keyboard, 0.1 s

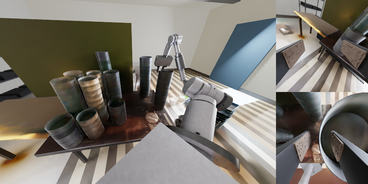R 228 250 806, -7 93 36, 99 3 13, 39. L -598 485 -21, -59 38 72, 65 -31 70, 78. Base. Head -40 32. Camera 747, 0 54 84, 100 -1 0

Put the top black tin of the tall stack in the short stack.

R> a1 f5 x8
